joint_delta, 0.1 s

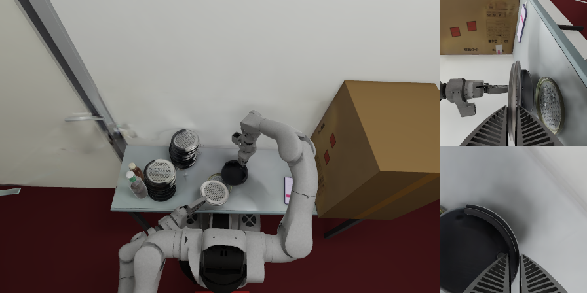R joints 41 -9 -146 -81 126 -57 13, 507 -112 66, 0 0 -100, 73 -68 0, 12. L joints 150 6 -33 -144 67 -59 1, 263 90 126, 68 -71 -18, -12 13 -98, 10. Camera -152 25 1295, 53 0 -85, 4 -100 3

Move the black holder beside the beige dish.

R505482492491477507513488 L500500500500500500500490
